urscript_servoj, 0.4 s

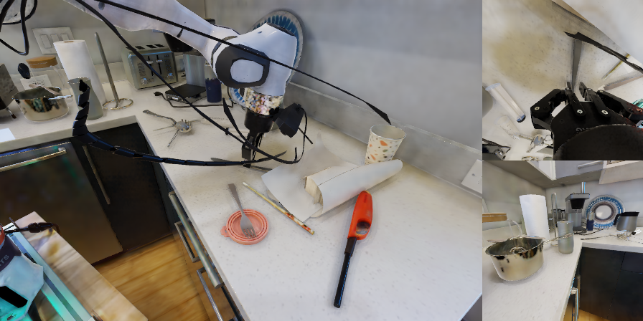R joints -19 26 -14 -97 15 114 -143, 550 -300 25, -6 18 -98, -97 -23 2, 28. Camera 71 -605 410, 68 47 -56, 56 -83 -2
servoj([-0.3325, 0.4554, -0.2474, -1.6968, 0.2689, 1.9847, -2.4981])
rq_move(174)

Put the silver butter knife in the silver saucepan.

servoj([-0.3286, 0.4514, -0.2458, -1.7390, 0.2790, 2.0442, -2.5086])
